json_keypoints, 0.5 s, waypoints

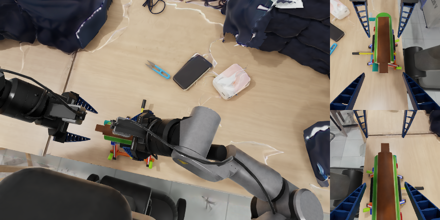R 243 3 210, -4 64 -77, 100 6 0, 77. L 239 121 232, 0 -64 -77, -100 -6 5, 76. Camera 189 -120 911, 21 6 -98, 26 -97 0
{"right": {"points": [248.5, -73.1, 302.7, 195.3, 0.1, 210.3, 291.7, 6.3, 210.2]}, "left": {"points": [238.9, 197.7, 323.7, 191.4, 117.9, 233.9, 286.7, 123.5, 229.3]}}

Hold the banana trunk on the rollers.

{"right": {"points": [249.0, -73.7, 277.2, 195.1, -0.4, 185.0, 292.5, 5.5, 184.4]}, "left": {"points": [238.9, 197.7, 323.8, 190.9, 117.9, 234.0, 287.1, 123.6, 229.4]}}
